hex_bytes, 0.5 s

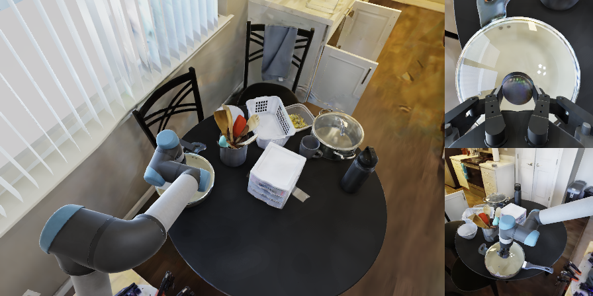R -175 1102 677, 7 99 12, 87 0 -49, 48. Camera 1231, 0 81 59, 100 0 0

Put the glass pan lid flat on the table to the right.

76BA174687E28068BFE6F
